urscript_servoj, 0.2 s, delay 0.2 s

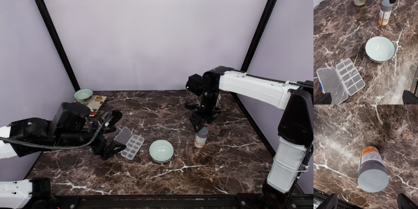R joints 41 104 94 -81 2 0, 269 -201 150, -1 -2 -100, 60 -80 2, 80. L joints -58 53 45 -30 -1 0, 164 146 205, 42 -66 -63, -84 -54 0, 92. Camera -176 -1 655, 76 0 -65, 0 -100 -1
servoj([0.7098, 1.8207, 1.6453, -1.4071, 0.0284, 0.0048]) # right
rq_move(36) # right
servoj([-1.0104, 0.9325, 0.7821, -0.5267, -0.0198, -0.0078]) # left
rq_move(1) # left

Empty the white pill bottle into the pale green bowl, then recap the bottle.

servoj([0.6945, 1.8288, 1.6626, -1.4036, 0.0192, 0.0033]) # right
rq_move(35) # right
